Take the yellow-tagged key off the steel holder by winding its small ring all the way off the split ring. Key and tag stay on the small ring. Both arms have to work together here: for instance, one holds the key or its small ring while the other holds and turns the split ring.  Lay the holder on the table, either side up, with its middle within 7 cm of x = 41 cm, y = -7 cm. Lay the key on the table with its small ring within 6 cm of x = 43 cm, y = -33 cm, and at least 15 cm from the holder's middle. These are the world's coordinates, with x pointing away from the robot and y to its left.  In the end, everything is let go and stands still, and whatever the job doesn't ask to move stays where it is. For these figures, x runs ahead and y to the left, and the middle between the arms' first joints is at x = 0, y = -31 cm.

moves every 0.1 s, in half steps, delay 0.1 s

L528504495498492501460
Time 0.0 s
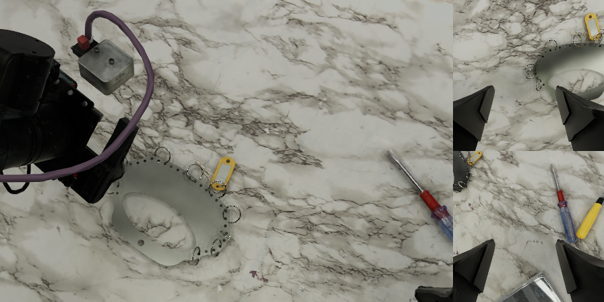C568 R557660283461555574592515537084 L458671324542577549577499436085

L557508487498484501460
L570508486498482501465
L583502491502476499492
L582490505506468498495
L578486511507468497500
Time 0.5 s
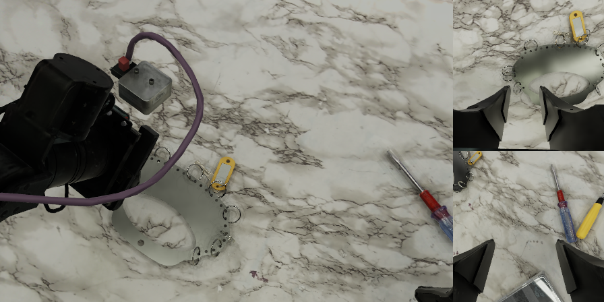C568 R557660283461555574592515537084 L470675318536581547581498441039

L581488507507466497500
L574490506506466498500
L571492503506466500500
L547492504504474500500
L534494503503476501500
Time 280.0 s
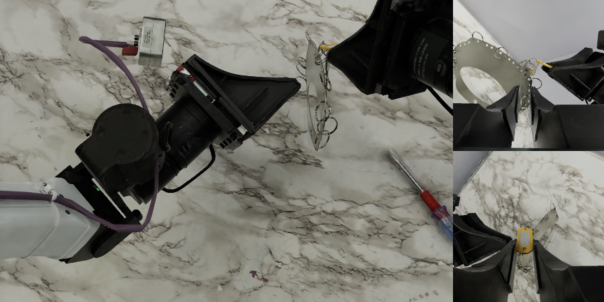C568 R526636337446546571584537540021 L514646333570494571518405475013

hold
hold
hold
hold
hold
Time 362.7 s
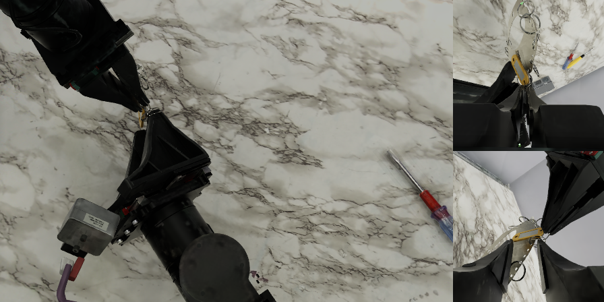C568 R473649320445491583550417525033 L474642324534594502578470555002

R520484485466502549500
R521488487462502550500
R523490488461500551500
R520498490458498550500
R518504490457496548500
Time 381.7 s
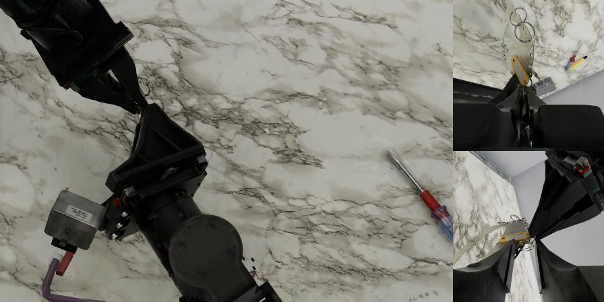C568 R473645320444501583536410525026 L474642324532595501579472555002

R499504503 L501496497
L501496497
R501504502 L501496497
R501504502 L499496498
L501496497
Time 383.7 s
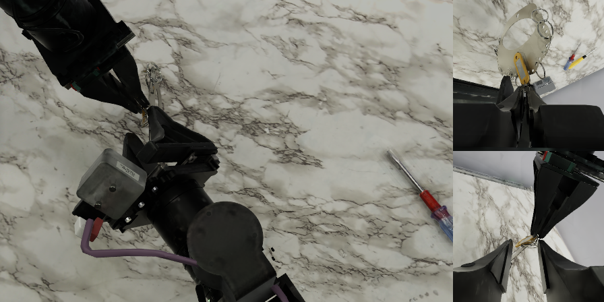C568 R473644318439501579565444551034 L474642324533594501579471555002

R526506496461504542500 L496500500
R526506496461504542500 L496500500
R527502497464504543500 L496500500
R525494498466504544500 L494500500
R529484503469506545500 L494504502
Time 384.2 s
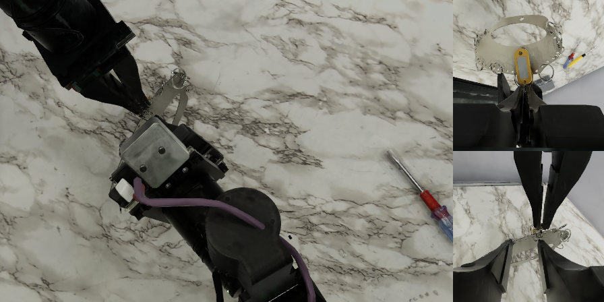C568 R472648316434507575572479566034 L475641324536593502578469555002

R534476510472510546500 L493508503
R540468518476514547500 L490514502497500508499
R547464524476518547500 L489514500497500508499
R546462526478518546500 L489514500497500508499
R544462527479518548500 L489514500497500508499
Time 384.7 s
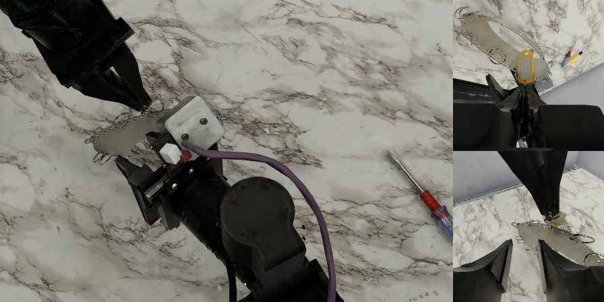C568 R472649314430508571571514569034 L475640324536593503578469555002

R542462528481518547500 L491514499497500508499
R543462530481518547500 L491512499496500506499
R542464532481518547500 L496512500
R542466532482518546500 L498508501
R541464535482518546500 L499504503
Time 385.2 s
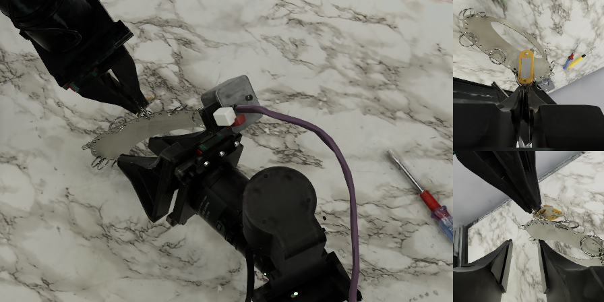C568 R473649314428508569564546561034 L474642324533594501578472555002

R538462534493520535500
R535458533504520524500 L501496502
R535456533513522516500 L501494502
R536456535517522510500 L501496502
R539460536520522507500 L501496502
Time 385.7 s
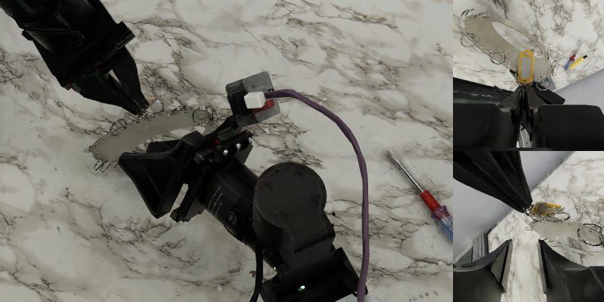C568 R473649314428507569559558556034 L474642324533594501579472555002

R539462536519522505500 L501496502
R538466534519520503500 L500496500
R531472528516518502500
R521480519512514502500
R510486509509510501500
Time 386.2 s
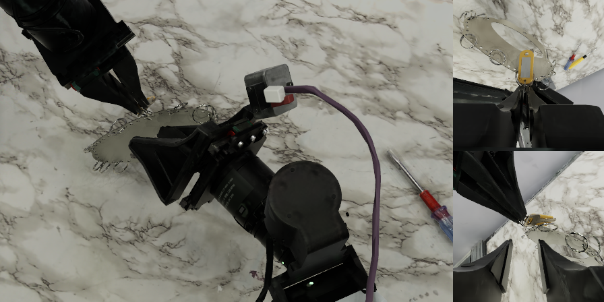C568 R477645318432500573561556556034 L474642324533594501579472555002

R503494503506506500500
hold
hold
hold
hold
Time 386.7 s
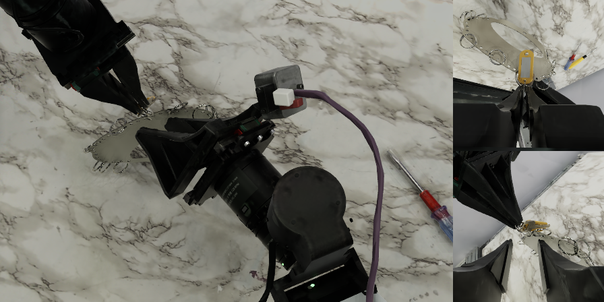C568 R479644319435498576563555555034 L474642324533594501579472555002

hold
R506498484504504494500
R514496472509512490500
R513492469512520486500
R504468474519528488500
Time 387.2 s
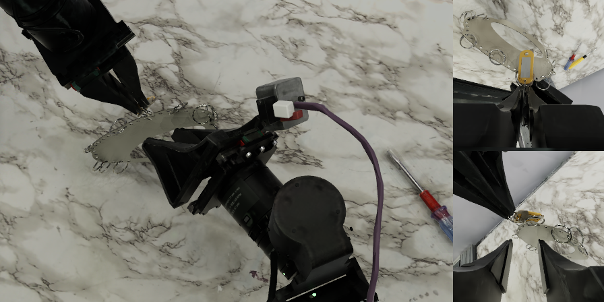C568 R481650316438503579568552551034 L474642324533594501579472555002

R496452484524532490500
R496456491523538493500
R500466496518542492500
R503472501515544494500
R505470502514544492500
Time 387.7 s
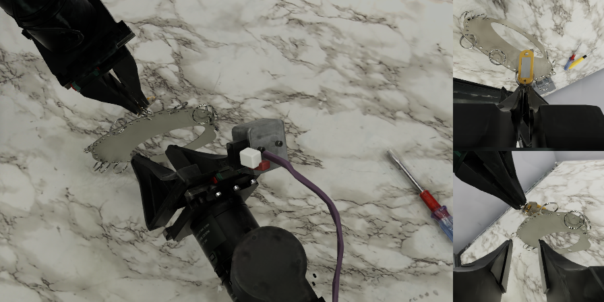C568 R477647312456499590582541541034 L474642324533594501579472555002

R505472502512544493500
R505476502512546493500
R502476504512546493500
R499478507510546494500
R496486512510546494500
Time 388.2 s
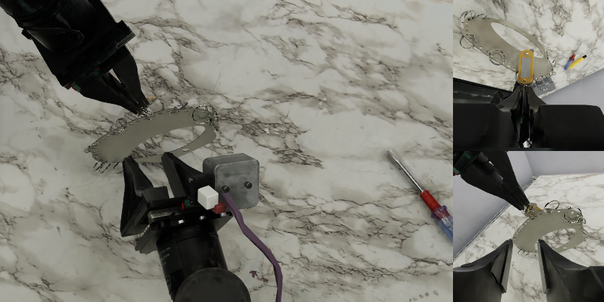C568 R476645311476495597591534525034 L474642324533594501579472555002

R498496512508546492500
R498500510506546493500
R497500508503544492500
R494496507504544494500
R495498509503544492500
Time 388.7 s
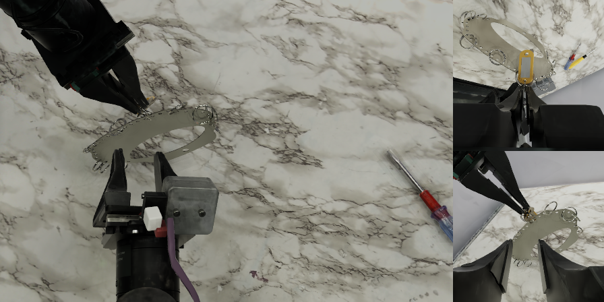C568 R474645311500492600596529502034 L474642324533594501579472555002

R496502510503544492500
R499506513501534493500
R502504516500524494500
R506500519498516496500
R501496523499510498500
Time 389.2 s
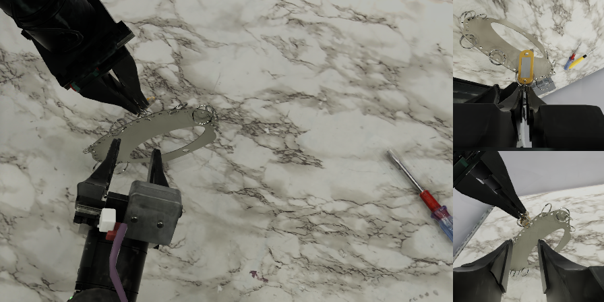C568 R474644313520489597595526484034 L474642324533594501579472555002

R497500525499508498500
R495508519497504497500
R495514515496502495500
R496514512496502495500
R496512512496500495500
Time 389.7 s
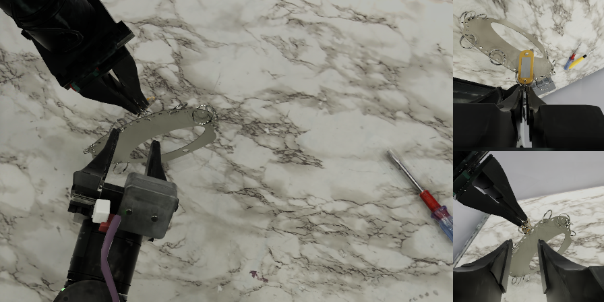C568 R474643315522489597594527482034 L474642324533594501579472555002

R496512510496500495500
R496512510
R496512510
R494512507
R495508504
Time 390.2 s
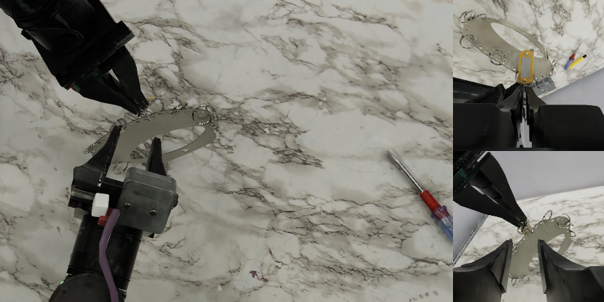C568 R474644316523490597595526480034 L474642324533594501579472555002

R496502500
hold
R497496499
R497496499
R497496499
R497496499
R498496501
R498496501
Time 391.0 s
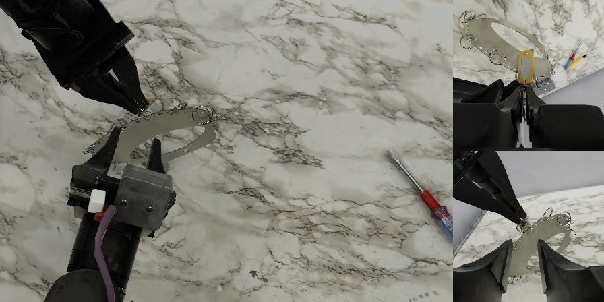C568 R474645316522490597595524481034 L474642324533594501579472555002

R500496500
hold
R500496500
R502494504504508500500
R500494506508514499500
R504494509513522499500
R511502511511528495500
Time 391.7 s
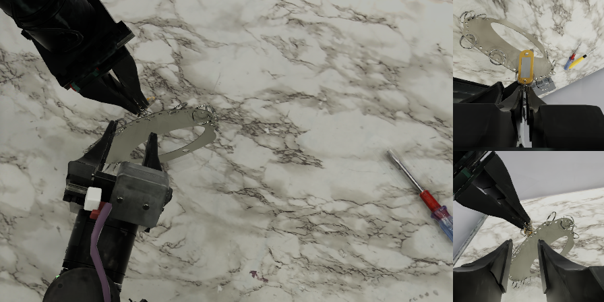C568 R473643318525486596594526479034 L474642324533594501579472555002

R516504506507522495500
R516500502503516497500
R516494502501510497500
R513492505500508500500
R512498508500506500500
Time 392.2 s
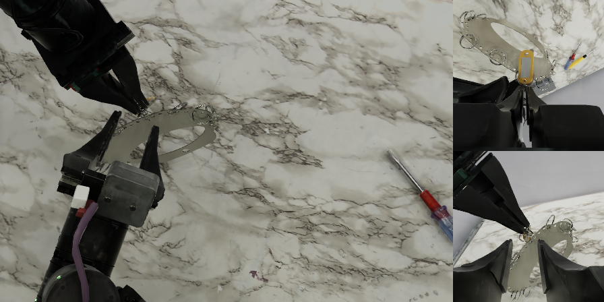C568 R473643319532482593593526473034 L474642324533594501579472555002

R510504509
R514508512497504497500
R512508514497504497500
R509510511497504497500
R503510507
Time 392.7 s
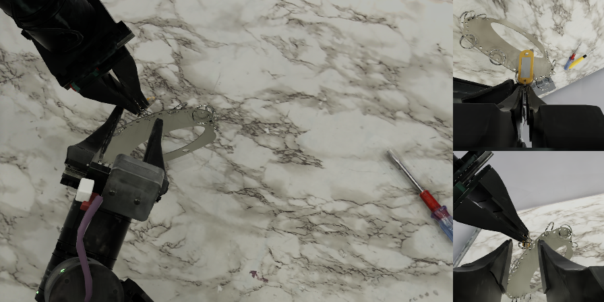C568 R475641321533482593592527472034 L474642324533594501579472555002

R500514504496502495500
R499518503494502496500
R499518503494502496500
R501516502494502496500
R502510499
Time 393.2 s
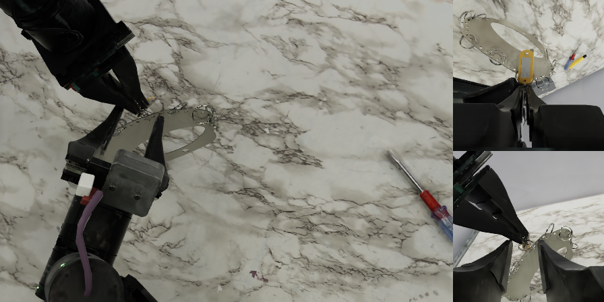C568 R475643322533482593593525472034 L474642324533594501579472555002

R502506499
R504502498
hold
hold
hold
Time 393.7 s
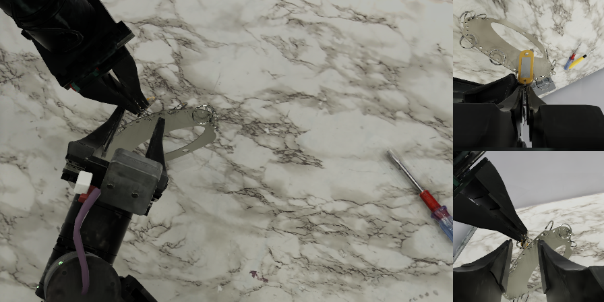C568 R475643322534483593593524471034 L474642324533594501579472555002

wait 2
R500498500
R498498501
R499498503503498501493
R499498503503498501493
R499498503503498501491
R499498503502498499495
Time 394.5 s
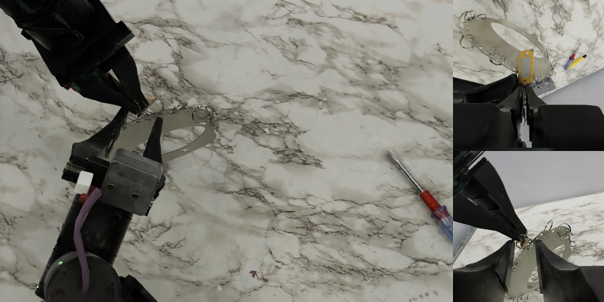C568 R475643322534483593592524470027 L474642324533594501579472555002

hold
hold
hold
hold
R499498503500498500492
R498498501500500500492
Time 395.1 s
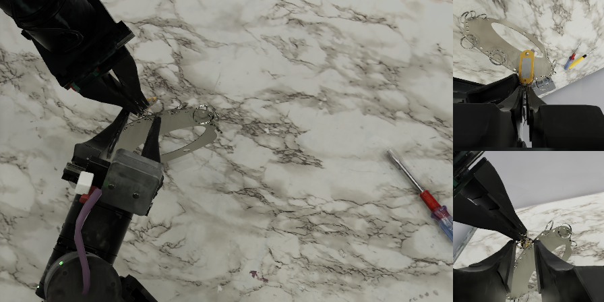C568 R475643322534483593592524471024 L474642324533594501579472555002

R498498501500500500492
hold
hold
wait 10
R500500500500496494490
R500500500499492487490
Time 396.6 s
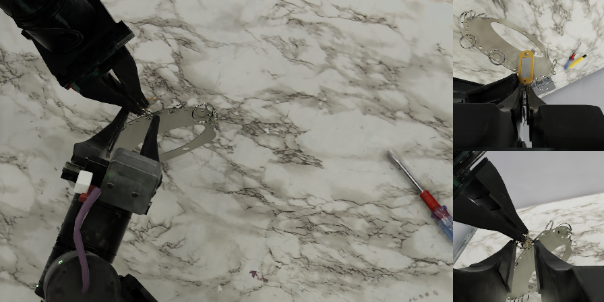C568 R475643322534483593592524471023 L474642324533594501579472555002

R499500498499488483490
R501500497499484477490
R502500495498482475490
R506496493496484474490 L506498498
R506494493496484474490 L506496498
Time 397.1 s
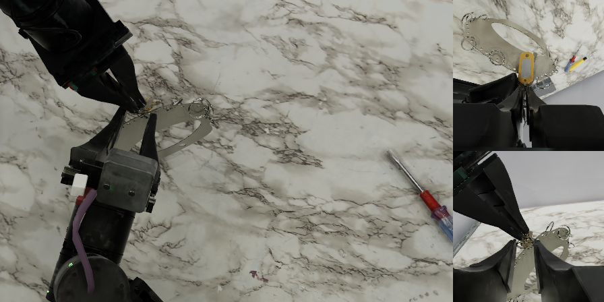C568 R474644322524480595596516479023 L473642324532595502579472555002

R506494493495486472490 L506496498
R506494493495486472490 L506496498
R505494491495486472490 L506496498
R505494491495484472490 L506496498
R505494491495484472490 L506496498
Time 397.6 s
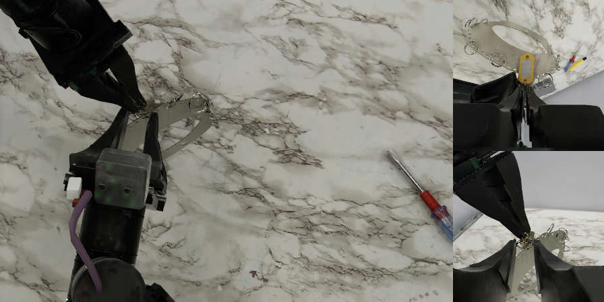C568 R474644322512478597599502488023 L473642324532595502579472555002

R505494491495484472490 L506496498
R505494491495484472490 L504498498
R504494490495484472490 L504498498
R502494490497484471490 L504498498
R502494490497484471490
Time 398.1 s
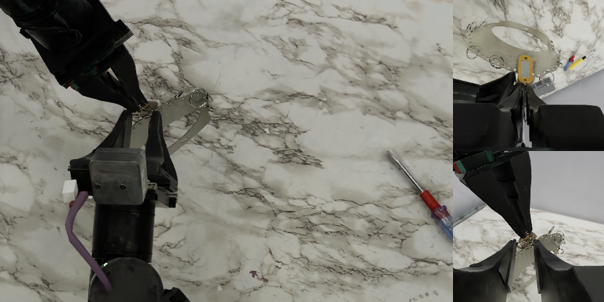C568 R474644322501479598599488497023 L474642325533594502578471555002

R502494490497482473490
R502494488496482474490
R502494488496482474490
R502494488496482474490
R502494488497482473490
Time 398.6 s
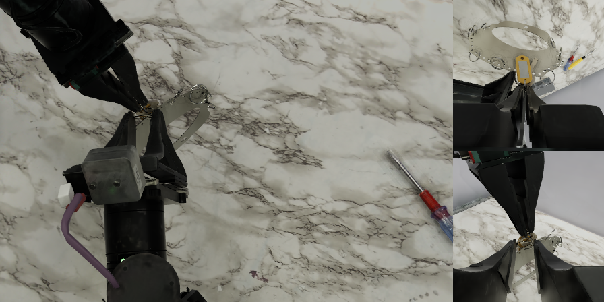C568 R474644322490481598597476505023 L474642325533594502578471555002

R502492488498486479490
R502492488498490486490
R500492489499494492490
R502492488498496494490
R502492488498496496490
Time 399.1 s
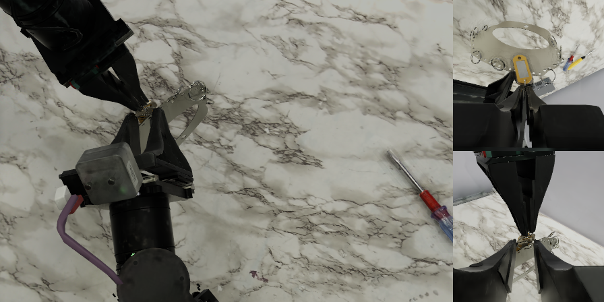C568 R474644322485483597594468509023 L474642325533594502578471555002

R502492488498496496490
R500492489
R501492493
R500494496
R501494497 L498500505
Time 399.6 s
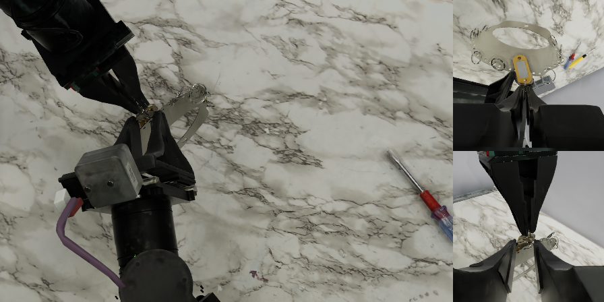C568 R474644321483484597594466511023 L474642324534594501578472555002

R499494498 L498500505
R502494499 L498500505
R503494501 L498500505
R503494501 L498500505
R502494499 L498500505
R502494499 L498500505
R502494499 L498500505
R503494501 L498500505
R502494499 L498500505
R502496499
L497502503
L496504502
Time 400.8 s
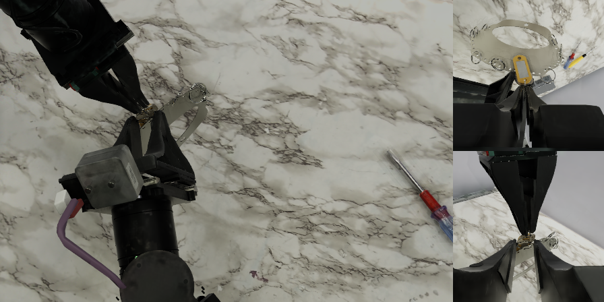C568 R474644321483484597594467511023 L474641324534594501578471555002

L496504502
R502498499502498495490 L498504501
R502498499504494488490 L498504501
R499498498504490483490 L499504503
R498498496504488479490 L500504504
R497498499505488476490 L500504504
R497498497505488476490 L500504504
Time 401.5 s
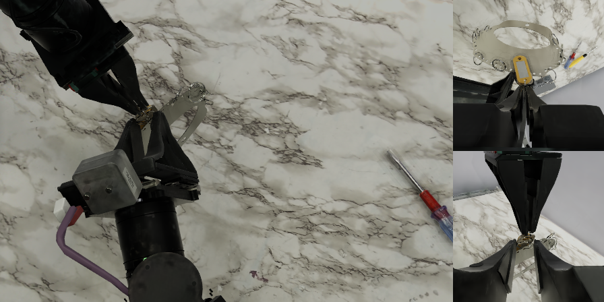C568 R474644320475484596589458516023 L474642323533594500579472555002

R497498499505488476490 L500504504
R497498497505488476490 L500504504
R497498497505488476490 L500504504
R497498497505488476490 L500504504
R497498497505488476490 L500502504
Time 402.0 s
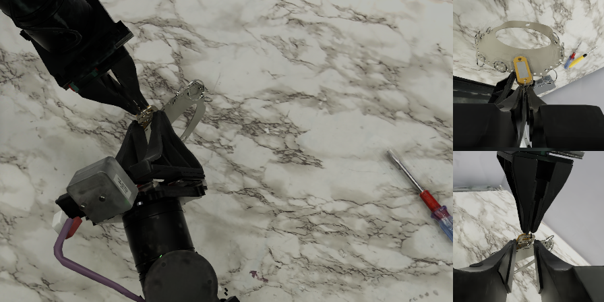C568 R475644320468484593583448520023 L474642323533594500579472555002

R495498498504486474490 L499502503
R494498496504486474490 L499502503
R494498496504486474490 L500502504
R494498496505488476490 L499502503
R497502497504488474490
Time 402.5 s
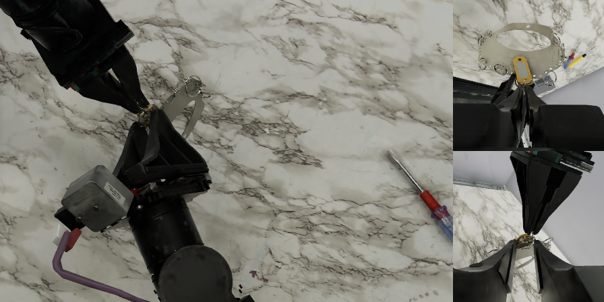C568 R474643319457486589572435525023 L474641324534594501578471555002

R500504500504488474490
R499504498504488474490
R500504500503492481490
R498504501501496487490
R498504501501498491490
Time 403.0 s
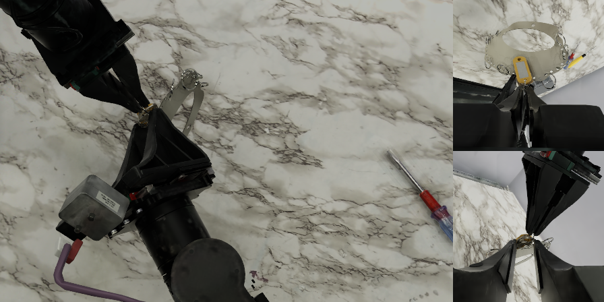C568 R474643319451489587564428526023 L474641324534594501578471555002

hold
hold
hold
hold
hold
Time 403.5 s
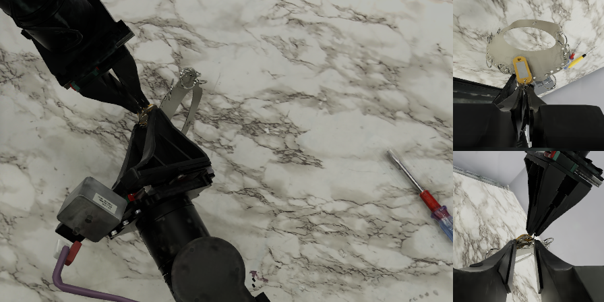C568 R474644319451490586562426527023 L474642324534594501578471555002

hold
hold
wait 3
R501498502496500510490
R502498504489498520490
R504498505484498528490
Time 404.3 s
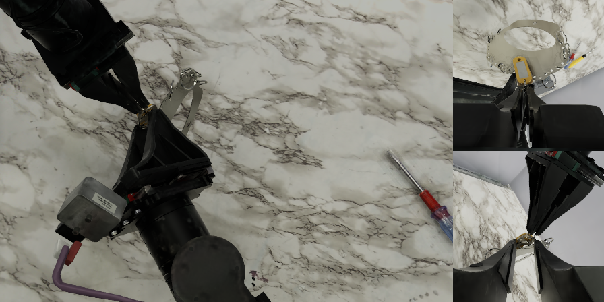C568 R474644319450491586564428529023 L474642324533594501579472555002

R504498505482498534490
R505498507480498536490
R505498507479498537490
R506500508479498537490
R508500508477500538490
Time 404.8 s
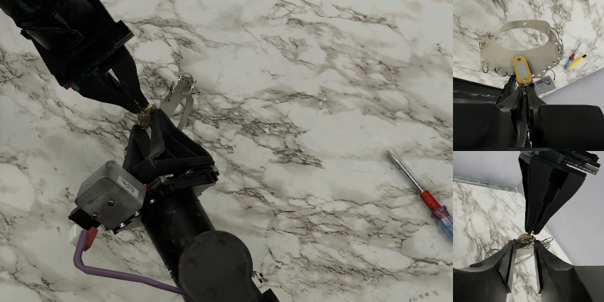C568 R474644319450490586573442536023 L474642324533594501579472555002

R506500508477500538490
R506500508477500538490
R503500507482500529490
R503500507489500520490
R503500507492502512490
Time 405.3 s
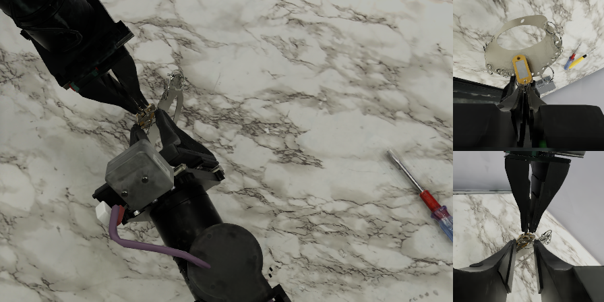C568 R475643319451491586581459542023 L474642324533594501579472555002

R503502507495502509490
R503502507496504506490
R504500509496504506490
R503500507
R503500507
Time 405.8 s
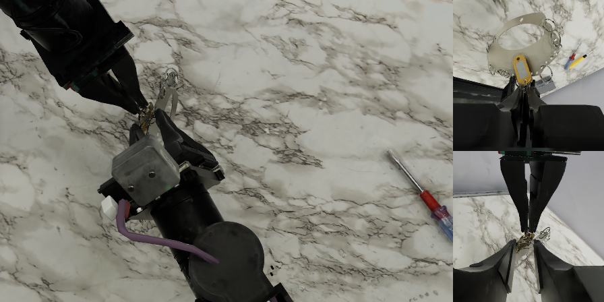C568 R475643320451491586582463543023 L474642324533594501579472555002

R504502505
R504502505
R504502505
R503502503
R503502503
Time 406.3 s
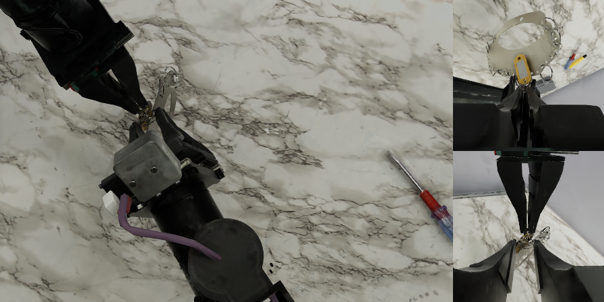C568 R475643320451491587583464543023 L474642324533594501579472555002

hold
hold
hold
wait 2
R500502500506502489490
R498502501511502480490
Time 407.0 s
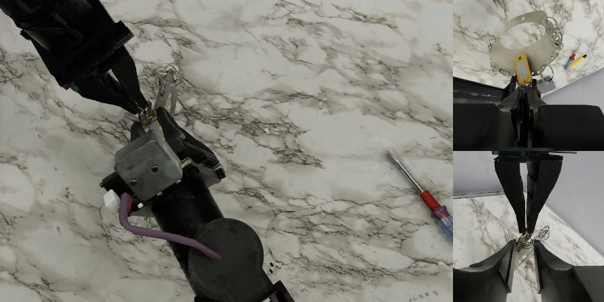C568 R475643320452491587583464542023 L474642324533594501579472555002

R497502499516504472490
R495502498518506466490
R495504498520506464490
R495504498520508464490
R495504498520508464490
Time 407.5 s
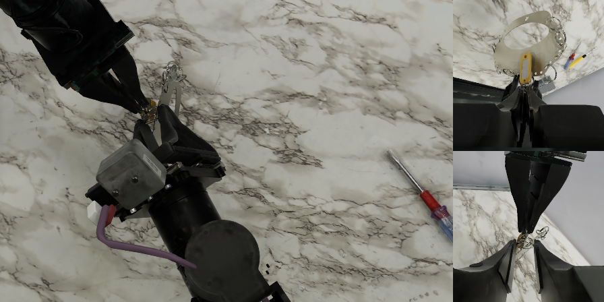C568 R476643320453491588576445535023 L474642324533594501578471555002

R495504498520508464490
R495504498520508464490
R495504498519508462490
R494506496521508461490
R494506496521506461490
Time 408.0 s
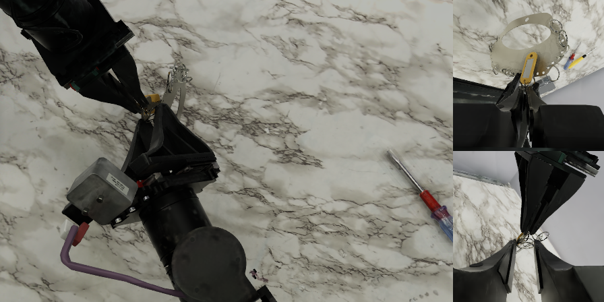C568 R475643320455491589564428526023 L474642324533594501578471555002

R494506496521506461490
R494506496519506462490
R494506496519508462490
R494506496520508464490
R494506496514506472490
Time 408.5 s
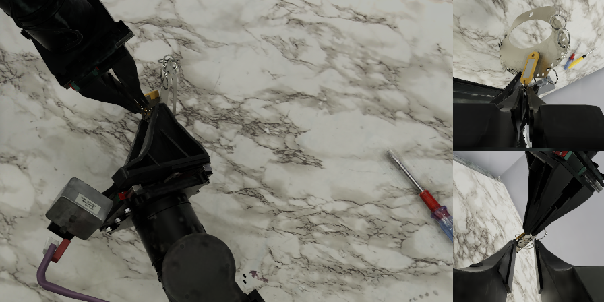C568 R475644320456491589549414515023 L474642324533594501578471555002

R494506496509504481490
R494506496504502490490
R494506496501500493490
R494506496
R493506494
